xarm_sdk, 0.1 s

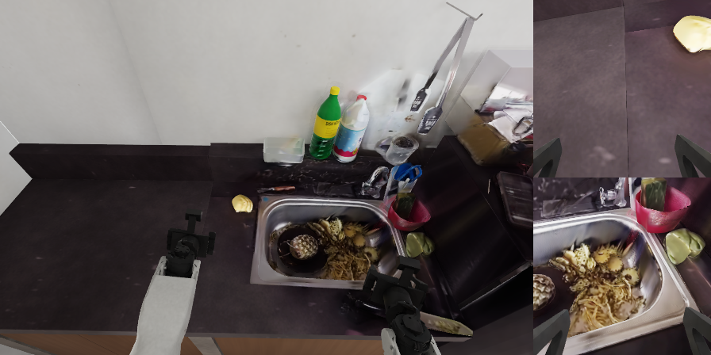R 457 -270 159, 84 -27 -48, -30 -95 0, 89. L 605 289 109, 78 10 -62, -2 -98 -18, 89. Base. Head 0 47. Camera 156 59 843, 69 0 -72, 1 -100 0
right.set_servo_cartesian([457.0, -269.6, 158.5, 179.9, -61.4, -17.6])
right.set_gripper_position(840)
left.set_servo_cartesian([604.5, 288.8, 109.3, -163.7, -50.0, -13.8])
left.set_gripper_position(845)
base.move(0.0, 0.0, 0.0)
head.move(0.0, 46.5)

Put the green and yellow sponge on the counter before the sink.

right.set_servo_cartesian([457.1, -269.5, 158.5, 179.9, -61.4, -17.6])
left.set_servo_cartesian([604.5, 288.8, 109.0, -163.7, -50.1, -13.8])
left.set_gripper_position(837)
base.move(7.9, 5.9, 0.0)
